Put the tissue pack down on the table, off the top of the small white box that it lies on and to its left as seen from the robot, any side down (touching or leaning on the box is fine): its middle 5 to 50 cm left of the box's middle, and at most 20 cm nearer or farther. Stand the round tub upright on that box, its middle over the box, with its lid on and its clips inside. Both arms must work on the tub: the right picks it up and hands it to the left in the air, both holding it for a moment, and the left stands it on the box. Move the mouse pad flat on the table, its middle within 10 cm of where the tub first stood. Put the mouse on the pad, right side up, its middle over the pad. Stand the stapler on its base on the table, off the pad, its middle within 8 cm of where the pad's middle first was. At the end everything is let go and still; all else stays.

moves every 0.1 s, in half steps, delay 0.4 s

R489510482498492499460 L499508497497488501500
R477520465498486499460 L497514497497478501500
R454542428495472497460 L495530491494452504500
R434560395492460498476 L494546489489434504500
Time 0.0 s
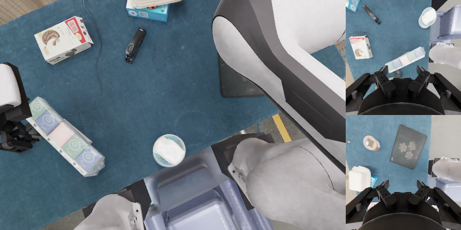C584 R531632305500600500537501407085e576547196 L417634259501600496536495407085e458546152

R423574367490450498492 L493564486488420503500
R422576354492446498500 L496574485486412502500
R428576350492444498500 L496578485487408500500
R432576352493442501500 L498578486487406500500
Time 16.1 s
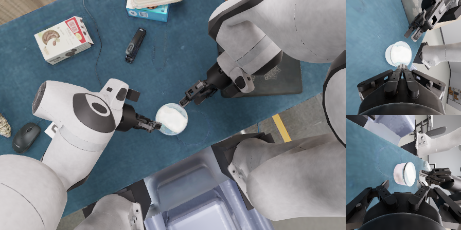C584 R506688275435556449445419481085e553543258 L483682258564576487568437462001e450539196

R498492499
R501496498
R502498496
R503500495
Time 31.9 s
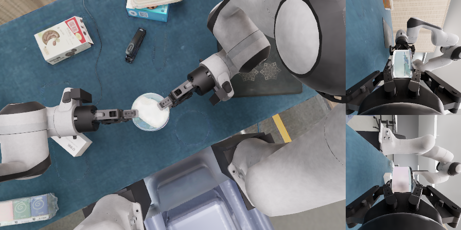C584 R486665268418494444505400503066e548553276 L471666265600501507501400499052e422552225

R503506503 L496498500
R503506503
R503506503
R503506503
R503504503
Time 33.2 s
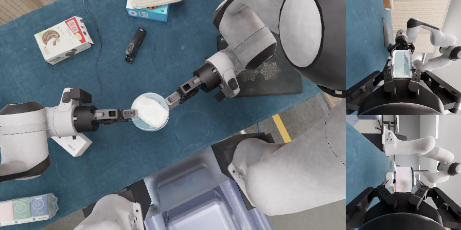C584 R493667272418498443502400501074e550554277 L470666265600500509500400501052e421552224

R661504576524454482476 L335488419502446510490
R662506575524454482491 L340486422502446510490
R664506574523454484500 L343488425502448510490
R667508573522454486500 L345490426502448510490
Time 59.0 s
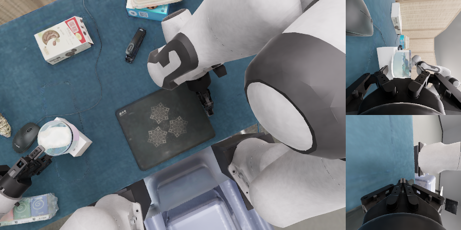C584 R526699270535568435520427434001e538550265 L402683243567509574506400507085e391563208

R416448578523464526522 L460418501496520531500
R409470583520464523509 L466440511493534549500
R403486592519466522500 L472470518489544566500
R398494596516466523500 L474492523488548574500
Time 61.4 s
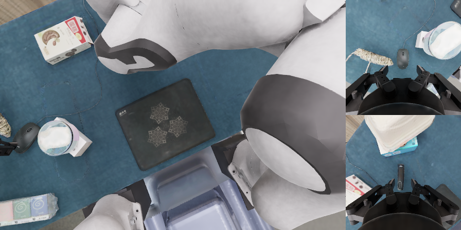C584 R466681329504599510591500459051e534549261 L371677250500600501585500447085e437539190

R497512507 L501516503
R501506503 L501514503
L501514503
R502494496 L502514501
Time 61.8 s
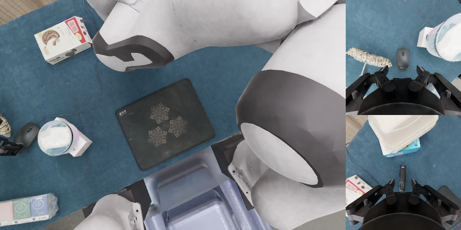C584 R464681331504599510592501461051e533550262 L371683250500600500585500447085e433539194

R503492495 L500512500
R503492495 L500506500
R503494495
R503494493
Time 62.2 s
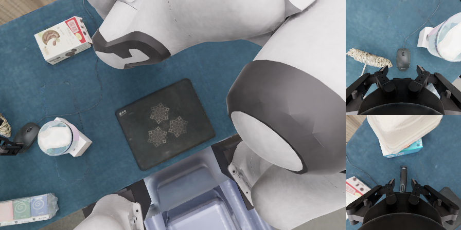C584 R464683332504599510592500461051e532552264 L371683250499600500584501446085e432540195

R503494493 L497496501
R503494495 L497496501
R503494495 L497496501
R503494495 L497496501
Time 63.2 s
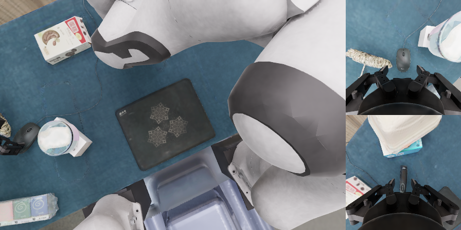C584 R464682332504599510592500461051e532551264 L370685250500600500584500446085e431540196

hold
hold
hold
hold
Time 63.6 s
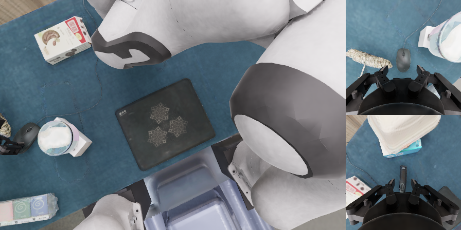C584 R464682332504599509592500461051e533551264 L370685250500600500584500446085e431540196

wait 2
R506516516500502500500
R511530529500504500500
R513552535 L506516505500502500500
R510572535500504500500 L513534510500506500500
R500588529 L512550512
R494594522 L510564511
R489580519 L507570508
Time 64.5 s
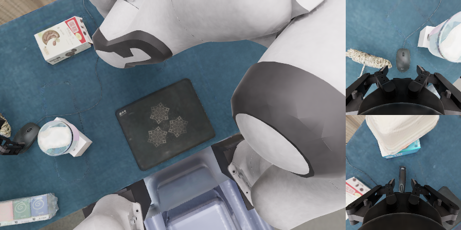C584 R466683332504599509591500459051e533551264 L371685250500600500584500446085e431540197

R487564518 L505572504
R487550523 L503560503
R486542525505498498500 L500550504
R486534525505500498500 L497540505
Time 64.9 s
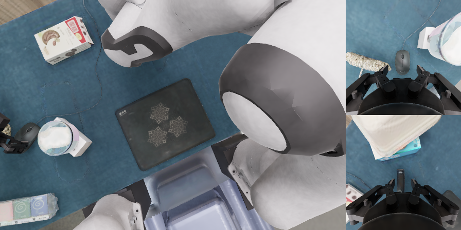C584 R468691334504600507591500458051e531554268 L372688251501600500583500444085e429541199

R486528525505500498500 L496534509
R486526525505500498500 L494528508
R487524523506500496500 L494522508
R487524523506500496500 L494518508
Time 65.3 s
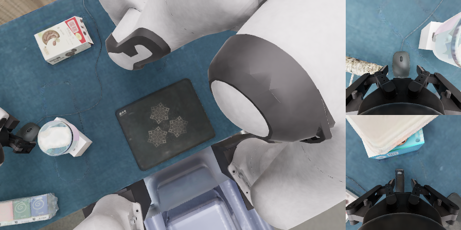C584 R468696333503600507591500458051e529556271 L373696251501600500583499444085e425543205

R487524523506500496500 L492514507
R487522518 L491514509
R488518512 L491514509
R492510507 L495514506
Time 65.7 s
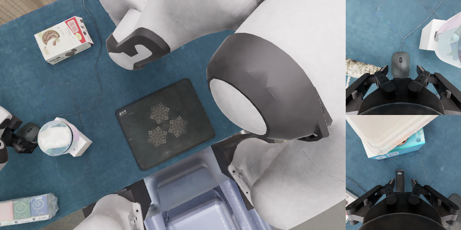C584 R468697334504600507591500458051e529557271 L373698251501600500583499444085e423544207

R498502504 L497512505
R502494501502500501460 L500506504500500500460
R504492500502500501460 L501502503500500500460
R503492497500500500460 L501496503500500500460
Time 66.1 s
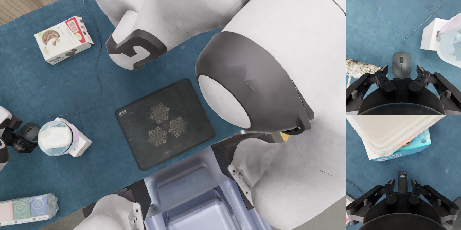C584 R466700336505599509591499458051e527559273 L373698251500600500583500444085e423544208

R504492495500500500468 L502496501500500500476
R506494492498500499473 L503496499500500500485
R506494492498500499473 L503496499500500500485
R506494492498500499473 L501496498500500500485
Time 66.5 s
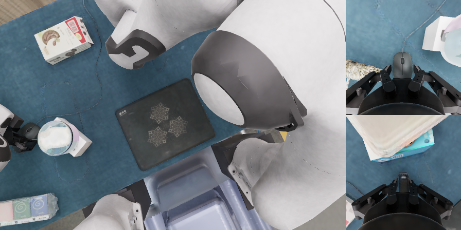C584 R466700337505599510591500458029e526560273 L372700252500600500583500444062e421545209

R505494494 L501496498
R505492494 L502496496
R505492494 L502496496
R505492494 L502496496
R504466495 L502470496
R502440496 L502442496
R499422497 L501420498
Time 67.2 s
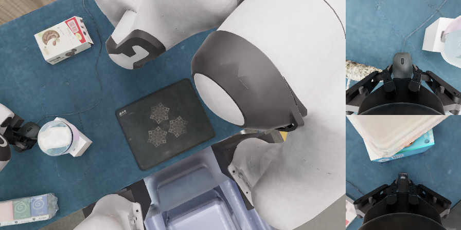C584 R466700337505599510591500458026e526560273 L372700252500600500583500444057e422545209

R499412497 L503404499
R499436497 L502422496
R502464496 L503446493
R502490496 L506472487
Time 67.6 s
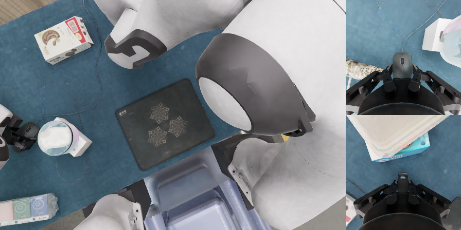C584 R466696337506599510591499458026e527558271 L372698252500600500583500444057e423545208

R500506496 L508490484
R498510499497498503490 L508498482
R496508500496498505490 L508498484
R494506504 L506496487
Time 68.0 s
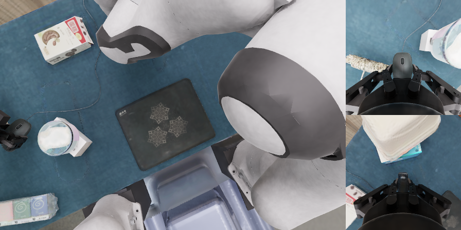C584 R466686337506599511590499457026e531553267 L372688254501600502583501444057e429541200

R493504506 L504494491
R493504506 L502492496
R491504505 L501492498
R492506503 L500494500
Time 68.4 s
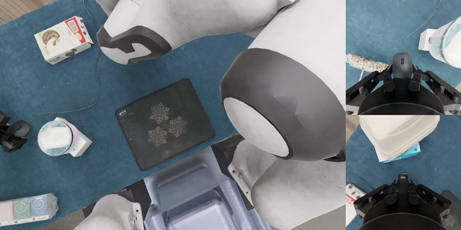C584 R467686336506599509590499457026e531553267 L372688253501600501583500444057e429541200

R494506504
R497506503
R497506503
R497504503 L498504499
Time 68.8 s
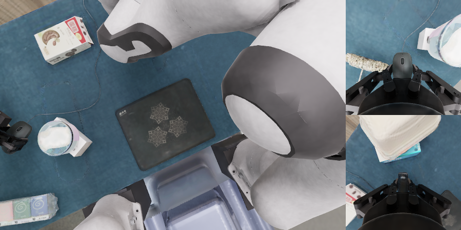C584 R467686336505600509591499458026e532553267 L373687252500600500583500444057e430541199

R498502504 L498504499
R498500504 L498504499
R498500504 L498504499
R498498504 L497504501
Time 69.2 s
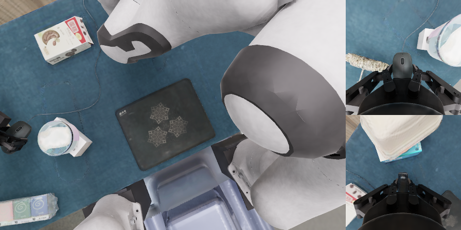C584 R466687336504600509591500458026e532553267 L373687252500600500583500444057e431540198

L497504501
L497504501
L497504501
L497504501
L497504501
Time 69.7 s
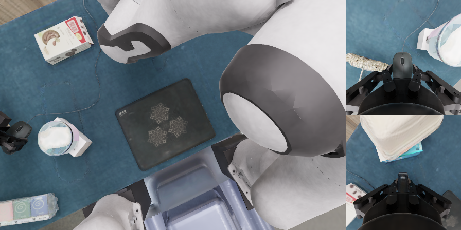C584 R466687336504600509591500458026e531554267 L373687252500600500583500444057e431540198

L497504501
R526500497 L504496524
R550498492 L513488548
R591498485 L529474595
R626494475 L542460638
R650486466 L563452664
R663476457 L580450671
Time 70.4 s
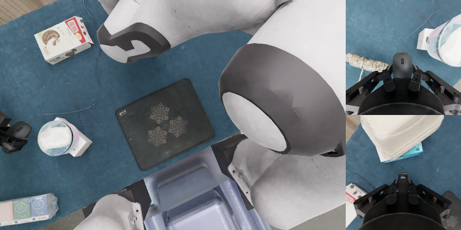C584 R467687337504600509591500458026e532554268 L373687252500600500583500444057e431540198

R665468453 L606460648
R662466449 L625468626
R659468448 L647484581
R657470447 L663492547
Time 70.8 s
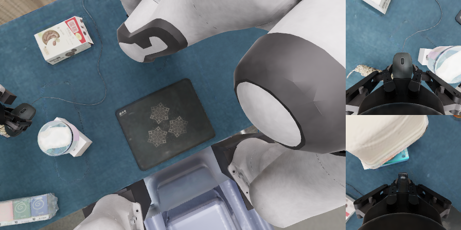C584 R481690337505600508590499457026e536551267 L380681269499600501583501444057e433540200

R654474448 L671500506
R652476447 L675504473
R650476448 L675504445
R649476450 L675502431
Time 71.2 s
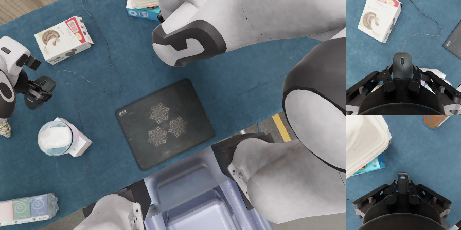C584 R504689334505600507590498457026e545546260 L399677287499600501583501444057e437540203

R647476449 L675500427
R644476450 L675500427507498499490
R643478449 L672500428507498499490
R640480450505498503490 L671502429507496499490
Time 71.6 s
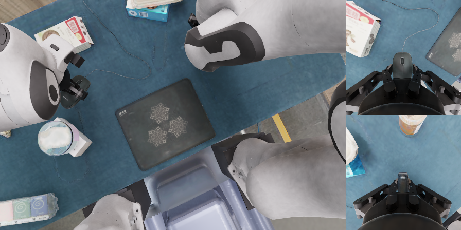C584 R527688330505600507590498457026e553542254 L424680285500600497582499443057e442540201

R630492452505498503490 L671502429507496499490
R620502454506496501490 L671504431505496498490
R580532460504496500490 L654512439505498498490
R544558467 L637520447505498498490
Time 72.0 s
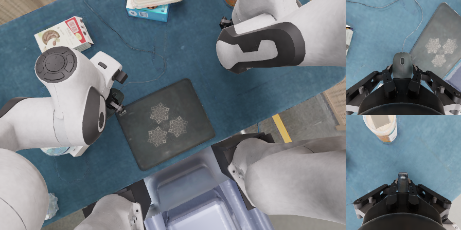C584 R550687326505600507590498457026e560540248 L450683275499600497582499443057e449539194

R512564475 L594544464504496495490
R498568481 L559568477503496495490
R496560485 L530574487501496494490
R494550489 L514572493496498494490
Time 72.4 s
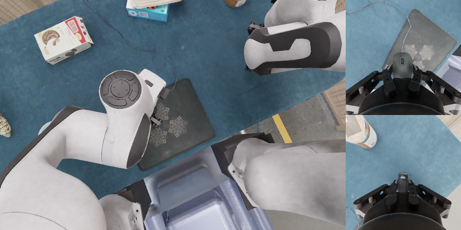C584 R568688323505600509590500456026e564540246 L475685266498600498582501443057e454539191

R494532493 L510558498496498494490
R493518497 L510544502496498494490
R492508498 L510526507
R492504498 L510512511
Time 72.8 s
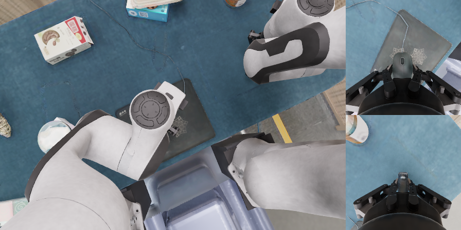C584 R569696321505599509590500457026e563542254 L483691262497600502582503443057e456540196

R490502498 L511504514
R491502496 L509500515
R491504496 L509500515
R494504495 L508500512
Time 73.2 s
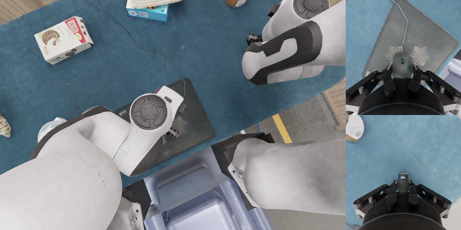C584 R570699320505600509590499457026e563543258 L483698260499600499583501444057e454541207

R496504494500500500533 L508502510501500498523
R499502493500500500533 L506504507500500500523
R501502494500500500533 L503504503500500500523
R500500496500500500523 L502504501498500499513
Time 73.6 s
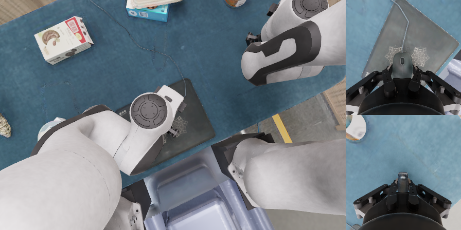C584 R569699321505599509591499458026e563543259 L484698261499600500583500444057e453542208

R500500496500500500510
hold
hold
hold
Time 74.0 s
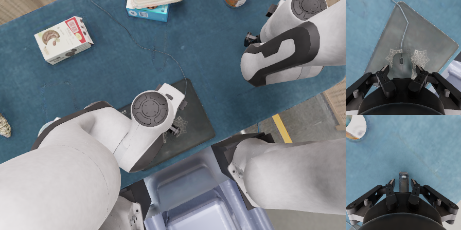C584 R568699320505599509591500458054e562543259 L484698262500600500583501444080e453542209

hold
hold
hold
hold
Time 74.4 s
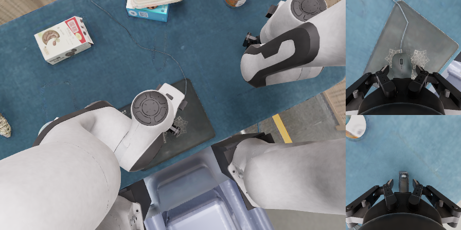C584 R568699320505599509591500458059e562543259 L485699262500600500583500444080e453542210

R498478499 L498478499
R498458499 L498458499
R498426499 L498426499
R498396499 L492398498504500506500
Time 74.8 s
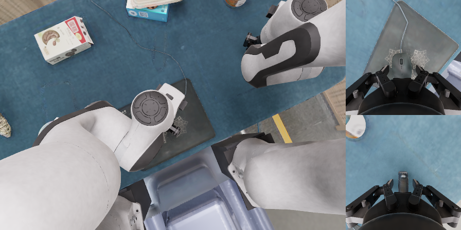C584 R569699320505599509591500458059e563543259 L485699262500600500583500444080e453542209

R496374498 L489376499506500507500
R497364497 L490366498507500508500
R497378492 L492380494508502506500
R497398488 L493400492506500505500
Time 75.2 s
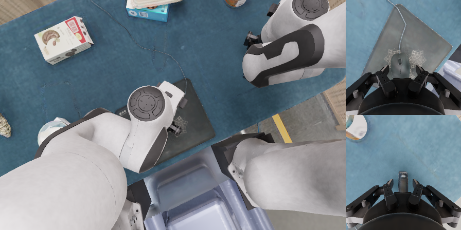C584 R569697320505599509591499459059e563542255 L486695262503600497583496444080e454541204

R498434486 L492434490
R497462483 L494464489
R497482483 L494482489
R498492486 L497492488
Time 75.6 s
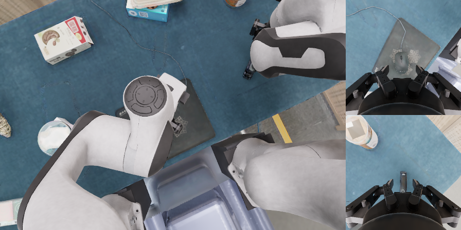C584 R569681322505599509591499458059e567538236 L486680263501600498583498444080e457539183

R500492487 L497494488
R499490488 L497494488
R500490491 L498494490
R498488495 L497492492
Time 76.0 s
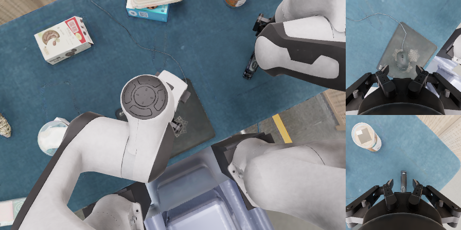C584 R569675321505599511590500457059e568538228 L485674263500600500583500444080e457540175

R499490497 L495494496
R499494497 L495496496
L495498497
L495500497
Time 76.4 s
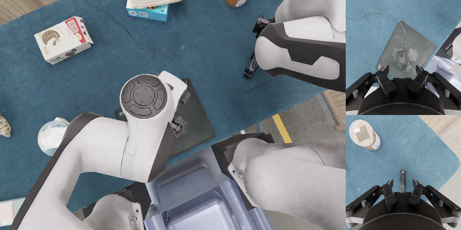C584 R569675320505599509590499457059e568538227 L485674262500600499583499444080e457540174

L496502498
hold
hold
hold
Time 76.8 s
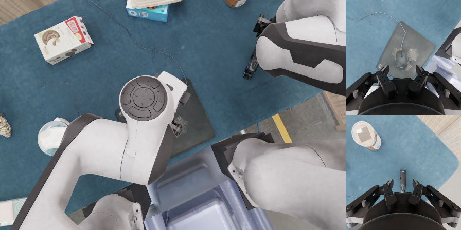C584 R568674320505599510591500458059e569538225 L485673262500600500583500444080e456540173

hold
hold
hold
hold
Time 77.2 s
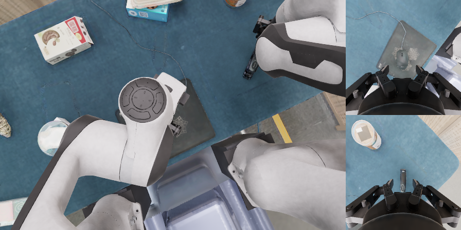C584 R568674320505599509591500458059e569538225 L484673262500600500583500444080e457540172

hold
hold
hold
hold
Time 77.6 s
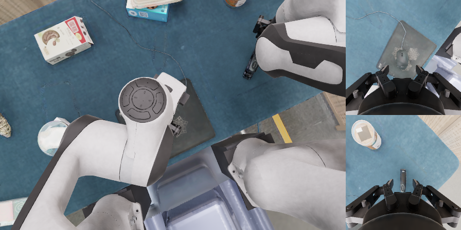C584 R568674320505599509591500458059e569538225 L484673262500600500583500444080e457540172

hold
hold
hold
hold
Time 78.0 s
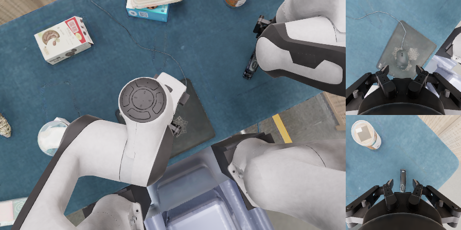C584 R568674320505599509591500458059e569538225 L484673262500600500583500444080e457540172

hold
hold
hold
hold
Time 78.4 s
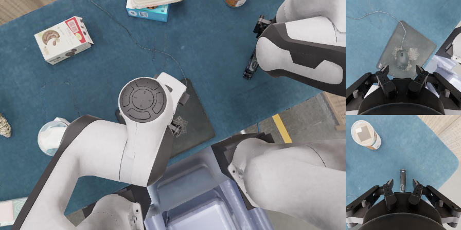C584 R569674320505599509591500458059e569538225 L484673262500600500583500444080e457540172

done
